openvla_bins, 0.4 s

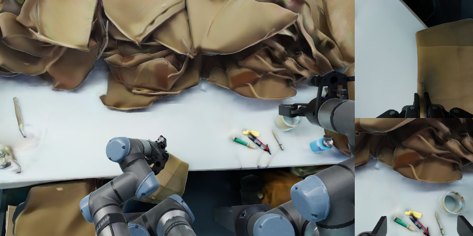R 356 -36 750, -5 -16 99, 100 -7 3, 88. L -57 137 1018, 39 14 91, -55 83 10, 9. Camera 1096, 3 -30 -95

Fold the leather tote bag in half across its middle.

128 128 128 128 128 128 255 126 133 137 129 129 128 1
